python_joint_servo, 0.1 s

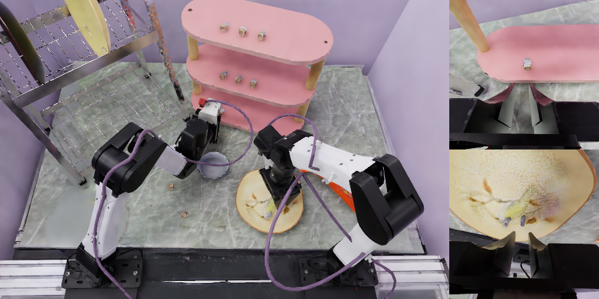R joints 33 92 56 -54 0 14, 185 -169 54, 0 0 -100, 34 -94 0, 25. L joints -36 126 58 55 -16 -2, 468 24 49, 92 -32 -22, -34 -94 -3, 26. Camera -174 7 947, 51 -2 -86, -1 -100 1
right.servo_j([0.581, 1.609, 0.977, -0.943, -0.001, 0.244])
right.gripper.move(0.025)
left.servo_j([-0.630, 2.204, 1.012, 0.954, -0.280, -0.027])
left.gripper.move(0.026)

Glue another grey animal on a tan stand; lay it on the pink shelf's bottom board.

right.gripper.move(0.026)
left.servo_j([-0.639, 1.892, 0.828, 0.655, -0.157, 0.086])
left.gripper.move(0.027)
